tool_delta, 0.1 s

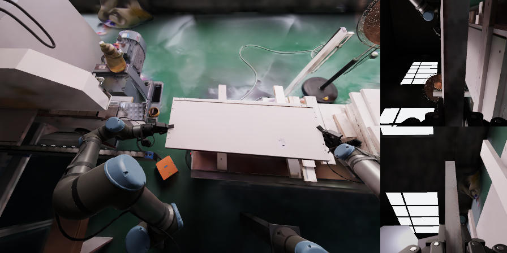R 682 777 310, -50 0 87, 1 100 0, 19. L -137 780 334, 99 3 12, -3 100 -1, 19. Camera 1150, -4 92 40, 100 4 0

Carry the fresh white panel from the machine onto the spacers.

R556515475500504502481 L504512562500499500481
